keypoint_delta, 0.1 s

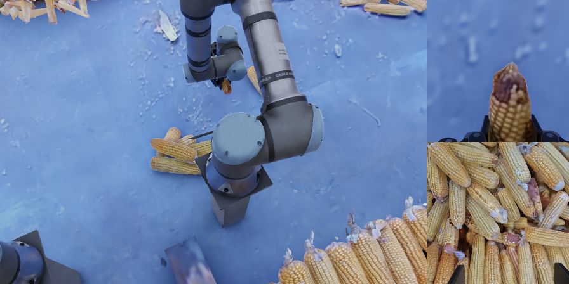R -385 567 -236, 20 89 -42, -90 -1 -45, 87. L 48 1348 941, 0 100 0, 90 0 43, 40. Camera 1410, 0 90 44, 100 0 0

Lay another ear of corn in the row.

R500500500504500502496500498 L500505499464500483536500518
